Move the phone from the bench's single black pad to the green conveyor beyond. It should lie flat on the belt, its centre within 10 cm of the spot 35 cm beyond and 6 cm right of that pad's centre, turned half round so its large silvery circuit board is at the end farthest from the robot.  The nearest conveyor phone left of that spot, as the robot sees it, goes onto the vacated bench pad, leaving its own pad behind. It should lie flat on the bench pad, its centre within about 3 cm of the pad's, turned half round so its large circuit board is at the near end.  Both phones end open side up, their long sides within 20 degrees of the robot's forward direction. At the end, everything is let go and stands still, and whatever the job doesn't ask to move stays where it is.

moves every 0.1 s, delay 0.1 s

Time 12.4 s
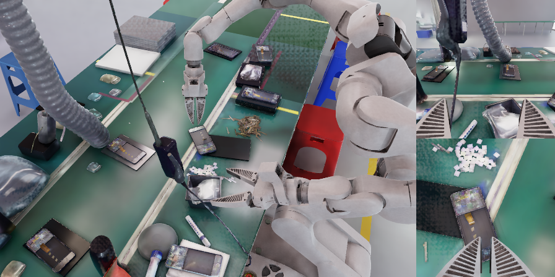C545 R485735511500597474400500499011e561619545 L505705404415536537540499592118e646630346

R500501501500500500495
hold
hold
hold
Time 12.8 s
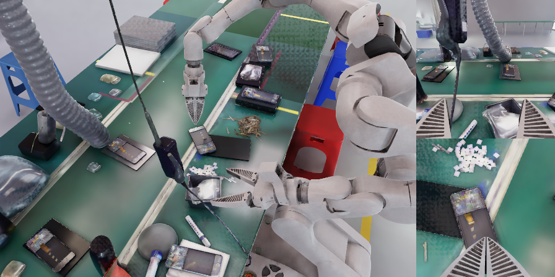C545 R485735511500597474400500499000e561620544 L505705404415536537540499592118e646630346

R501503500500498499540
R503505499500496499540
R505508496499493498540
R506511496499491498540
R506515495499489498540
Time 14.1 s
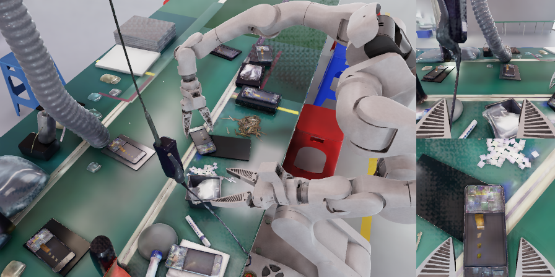C545 R489749508515595473406506468102e554640532 L505705404415536537540499592118e646630346

R502507498
R502503498500500499493
R501501497500500499493
R501500498500500500486
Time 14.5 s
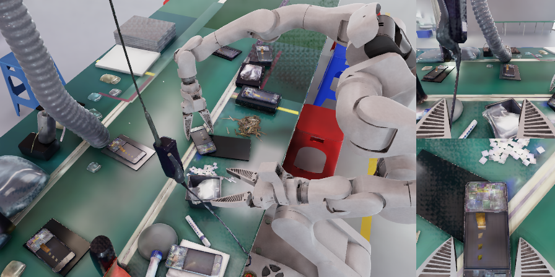C545 R489751509516595474406507467097e553643530 L505705404415536537540499592118e646630346

R501501498500500500486
R500500501500500500486
R499500502500500500486
R501501499500500500486
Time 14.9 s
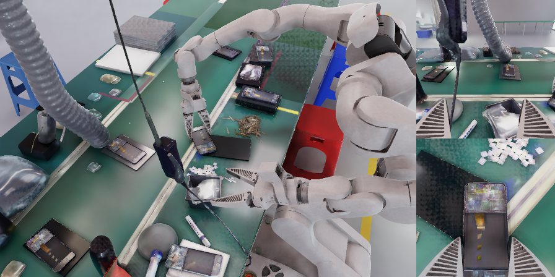C545 R489751508516595473406506467075e553643530 L505705404415536537540499592118e646630346

R501501498500500500486
R501500499500499500486
R501501499500499500493
R501501500500500500493
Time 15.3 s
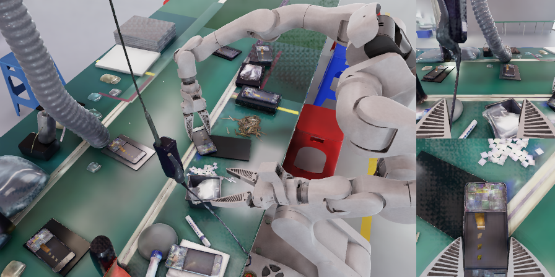C545 R489751508516595473406506467073e553642530 L505705404415536537540499592118e646630346

R500496501500500501493
R500490501501500502490
R499481502502500505490
R496474505502501508490
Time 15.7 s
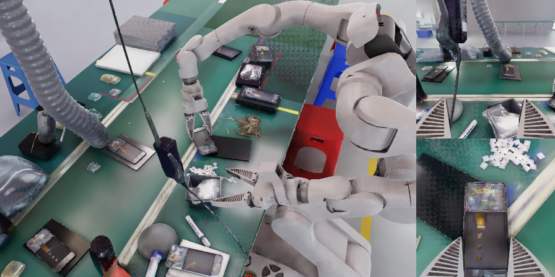C545 R490750506514595473406505466073e554638533 L505705404415536537540499592118e646630346

R496480505501501505490
R496489505e500484503
R498497503e498492499
R495495499
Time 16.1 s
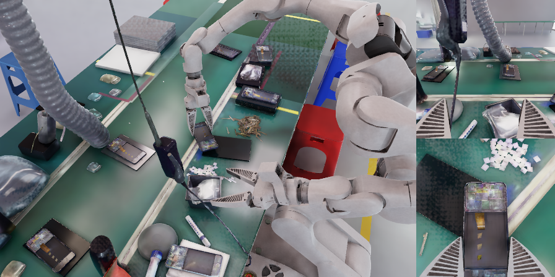C545 R491745508510596475405501467073e556627539 L505705404415536537540499592118e646630346

R495496499
R496497499
R498498499
R499499499
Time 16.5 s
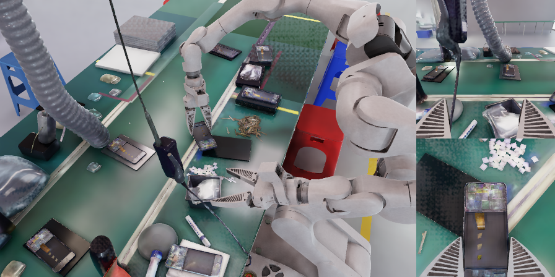C545 R490745508509596475406501467073e556626539 L505705404415536537540499592118e646630346

hold
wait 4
R498497502500504500490
R495494504499508500490
R493491508499514501490
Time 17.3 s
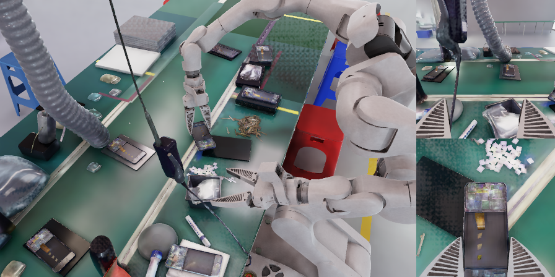C545 R489743508508596474404500470073e556625540 L505705404415536537540499592118e646630346

R492490510499518501490
R492490513500519500490
R492492513500519500490
R492494512500519500490
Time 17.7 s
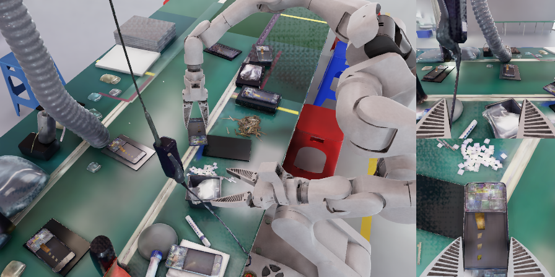C545 R485739510500596471400498495073e560621543 L505705404415536537540499592118e646630346

R492495513500520499490
R492497513501520499490
R492499512501519499490
R492499510501519499490e505503505
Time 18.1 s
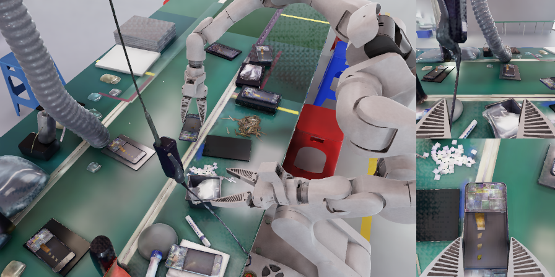C545 R482738514492596472403499523073e562618546 L505705404415536537540499592118e646630346

R492501510501519499490e504505504
R497505510501520498490
R497505510501519498490
R495503508500519498490
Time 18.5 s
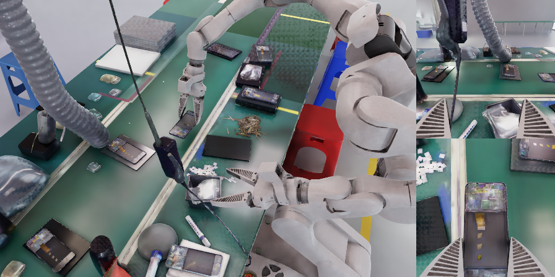C545 R477737518485596476413499549073e563619547 L505705404415536537540499592118e646630346

R495503509500519499490
R495503510500519499490
R496503509500519499490
R496503509500519499490
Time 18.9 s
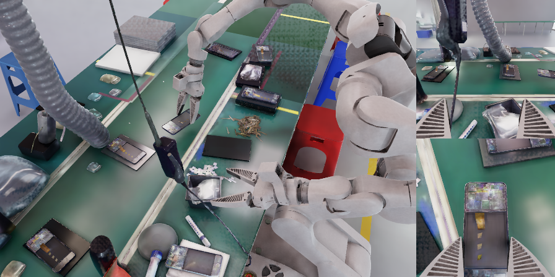C545 R473737520479596480430500571073e563620547 L505705404415536537540499592118e646630346

R497502509500519499490e501514500
R496503509500519499490e501516500
R500507511500520498490
R497507511501519499490
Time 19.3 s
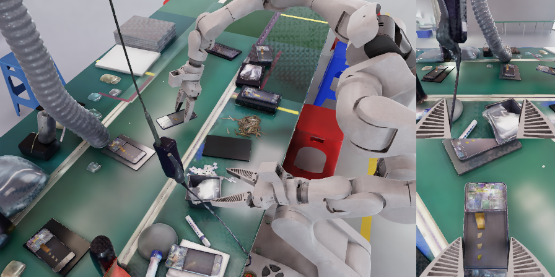C545 R469736522474596486452500588073e563624546 L505705404415536537540499592118e646630346

R495506510501519499490
R495508510500519499490
R494509510500518499490
R494511510500518498490
